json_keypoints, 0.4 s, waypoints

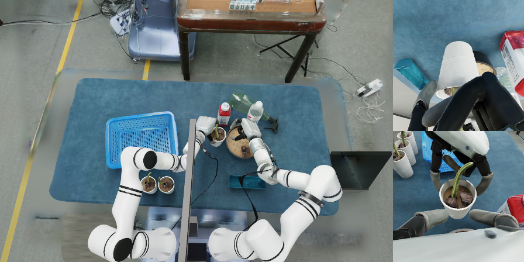R 468 -169 189, 7 77 -64, 100 -9 0, 30, tips -5 98 118, -19 120 148, -21 81 87, -36 80 73, -52 81 66. L 473 -93 152, -12 -56 -82, 98 -18 -1, 71, tips 5 79 136, 16 140 148, 23 71 93, 31 80 72, 46 87 62. Camera 16 -29 1314, 38 2 -93, 1 -100 -2
{"right": {"points": [460.1, -260.9, 265.7, 443.2, -166.6, 189.3, 492.7, -170.9, 189.2], "thumb": [-5.4, 98.3, 117.8], "index": [-19.2, 119.7, 147.8], "middle": [-20.7, 80.5, 86.9], "ring": [-36.1, 80.0, 72.8], "little": [-52.4, 80.6, 66.3]}, "left": {"points": [487.1, -26.3, 250.4, 517.7, -101.7, 151.2, 428.7, -85.1, 152.4], "thumb": [4.6, 79.2, 136.1], "index": [16.4, 140.3, 148.3], "middle": [22.9, 70.6, 92.6], "ring": [30.7, 80.4, 72.1], "little": [46.3, 87.4, 62.0]}}

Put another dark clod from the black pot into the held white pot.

{"right": {"points": [471.2, -363.5, 283.0, 436.1, -268.1, 204.9, 525.8, -277.1, 205.6], "thumb": [-7.1, 90.3, 128.9], "index": [-19.6, 136.4, 150.9], "little": [-52.3, 80.6, 66.2]}, "left": {"points": [470.8, 31.9, 235.2, 504.8, -47.6, 145.9, 440.7, -39.2, 137.8], "thumb": [4.7, 78.6, 136.5], "index": [16.4, 140.2, 148.3]}}
